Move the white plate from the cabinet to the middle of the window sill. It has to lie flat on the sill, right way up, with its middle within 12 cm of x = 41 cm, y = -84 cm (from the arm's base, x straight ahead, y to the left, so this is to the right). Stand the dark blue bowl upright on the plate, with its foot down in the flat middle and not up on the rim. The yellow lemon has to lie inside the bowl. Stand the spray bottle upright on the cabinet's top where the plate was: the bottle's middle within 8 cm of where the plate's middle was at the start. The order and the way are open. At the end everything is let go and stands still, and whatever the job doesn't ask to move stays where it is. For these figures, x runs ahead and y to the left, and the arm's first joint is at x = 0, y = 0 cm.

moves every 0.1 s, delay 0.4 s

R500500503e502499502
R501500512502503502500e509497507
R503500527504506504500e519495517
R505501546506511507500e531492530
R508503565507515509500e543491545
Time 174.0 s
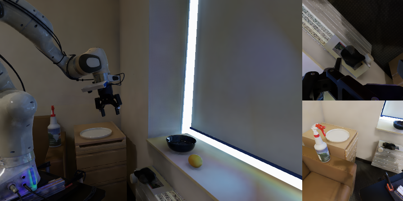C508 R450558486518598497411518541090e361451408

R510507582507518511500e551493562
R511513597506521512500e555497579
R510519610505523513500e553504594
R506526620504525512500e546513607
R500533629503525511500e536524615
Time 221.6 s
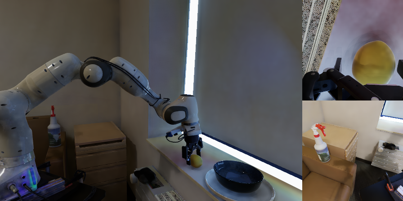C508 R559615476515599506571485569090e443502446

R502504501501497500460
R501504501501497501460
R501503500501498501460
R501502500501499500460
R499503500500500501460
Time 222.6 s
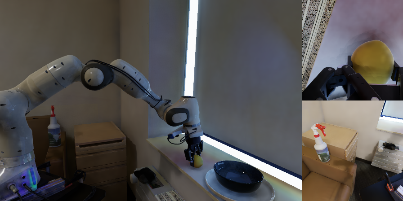C508 R561616476516598507569483570059e444504446

R498502501
R498489501
R498476501
R498458501
R498440500
R496423500
R494413499
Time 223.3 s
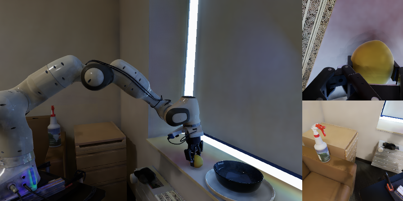C508 R561616476516598507569484570059e444504445

R492432498
R491455497
R490478497
R490491496
R491495496
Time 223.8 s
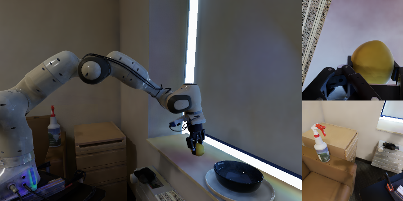C508 R563598477516598508569483570059e442498445

R491494496
R492492497
R493492497
R495492497
R496494498
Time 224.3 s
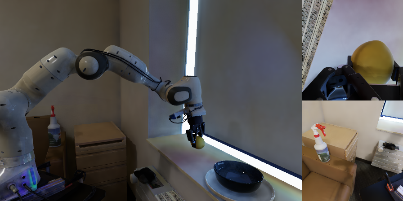C508 R562591477516598508569483571059e440494444

R498498498
hold
R501502500
R502502500
R502501501
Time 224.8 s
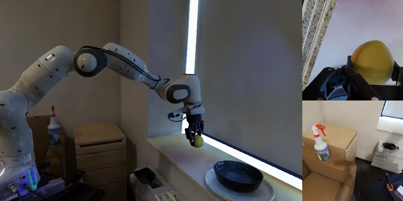C508 R560589476515599508569484571059e439491444

R502501502
R502501502
R502501502
R503501501
R503501501
R503501501
R503501501
R503501501
R503501501
R503501501
R508501490499495497490
R514500479497489494490
R521500467495483491490
R524500459493479490490
R523501455493477489490
R522502455492476489490
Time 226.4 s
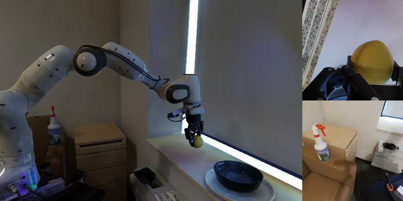C508 R560589475516599507568484572059e439491443

R520502456492476489490
R519501459493475489490
R518501461493475490490
R518500462493475490490
R518500462493475489490
